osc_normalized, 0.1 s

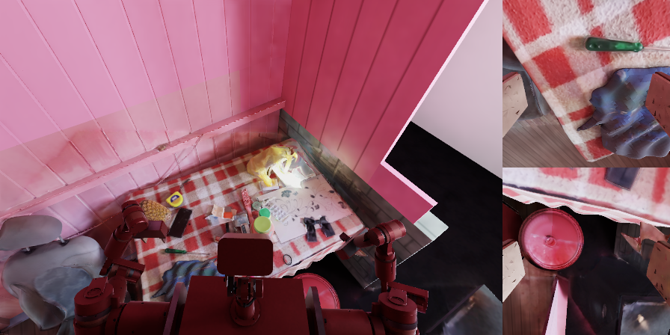R 339 -412 168, 25 3 -97, 61 -78 14, 74. L 338 415 181, 1 0 -100, 3 -100 0, 74. Camera -80 -17 1224, 63 2 -78, 3 -100 0

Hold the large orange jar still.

[0.000, 0.001, 0.001, -0.001, -0.002, 0.001, -1.00, 0.001, -0.024, -0.018, -0.023, 0.013, -0.029, -1.00]
